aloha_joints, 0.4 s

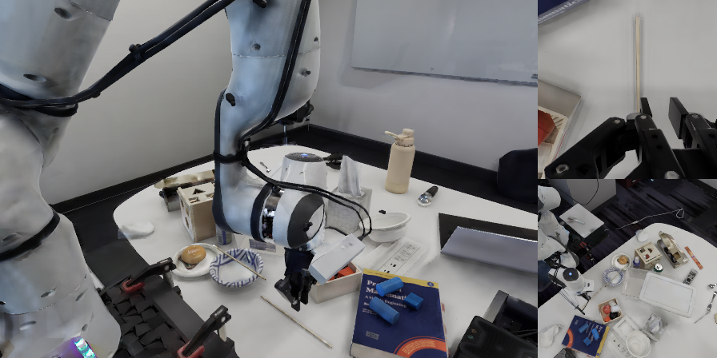R joints -31 35 5 -142 -45 174 -73, 397 -132 89, -1 -2 -100, -100 1 1, 24. Camera -17 -461 649, 63 64 -44, 70 -71 -2
[-0.545, 0.607, 0.080, -2.474, -0.781, 3.040, -1.279, 0.27]

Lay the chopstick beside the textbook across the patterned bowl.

[-0.548, 0.647, 0.088, -2.441, -0.788, 3.057, -1.300, 0.27]
